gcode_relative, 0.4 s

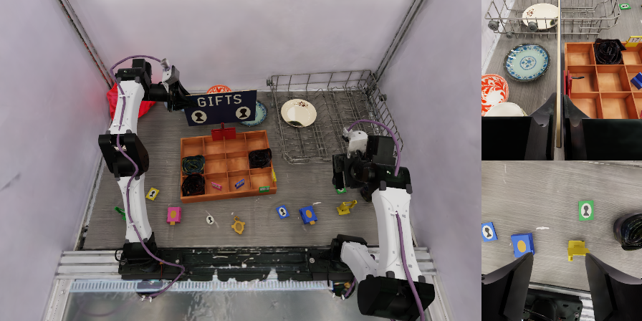R 214 -315 192, 56 10 -82, 18 -98 0, 58. L 488 165 241, 10 -97 -22, -100 -10 -2, 3. Camera -167 -5 978, 50 1 -87, -1 -100 -2

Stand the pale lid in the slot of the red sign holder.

T1 G91 G1 X0.0 Y0.0 Z0.0 A0.0 B0.0 C0.0 S58.2
T2 G91 G1 X0.4 Y0.2 Z-1.1 A0.3 B-0.2 C0.3 S0.0
